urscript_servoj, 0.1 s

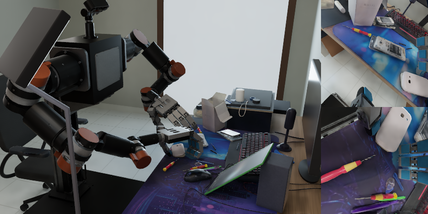R joints 149 -85 -15 56 -89 -30 -24, 460 -36 19, 8 1 -100, -95 -29 -8, 67, tips -99 -55 142, -117 -137 144, -90 -154 141, -63 -171 138. L joints -133 -80 16 93 -128 58 -74, 376 131 61, 30 36 -88, 94 -24 22, 140, tips -104 37 147, -154 201 129, -125 219 128, -92 230 129. Camera 847 -1352 754, -32 88 -34, 94 34 0
servoj([2.6063, -1.4750, -0.2651, 0.9712, -1.5606, -0.5198, -0.4107]) # right
rq_move(135) # right
set_thumb([-0.099, -0.055, 0.142]) # right
set_index([-0.117, -0.137, 0.144]) # right
set_middle([-0.090, -0.154, 0.141]) # right
set_ring([-0.063, -0.171, 0.138]) # right
servoj([-2.3130, -1.4037, 0.2795, 1.6287, -2.2350, 1.0191, -1.2839]) # left
rq_move(9) # left
set_thumb([-0.104, 0.037, 0.147]) # left
set_index([-0.154, 0.201, 0.129]) # left
set_middle([-0.125, 0.219, 0.128]) # left
set_ring([-0.092, 0.230, 0.129]) # left

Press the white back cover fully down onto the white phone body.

servoj([2.6021, -1.4759, -0.2551, 0.9657, -1.5757, -0.5134, -0.4049]) # right
rq_move(131) # right
set_middle([-0.090, -0.153, 0.141]) # right
set_ring([-0.063, -0.170, 0.138]) # right
servoj([-2.2726, -1.4471, 0.2809, 1.5839, -2.1932, 1.0503, -1.2876]) # left
rq_move(5) # left
set_thumb([-0.104, 0.038, 0.147]) # left
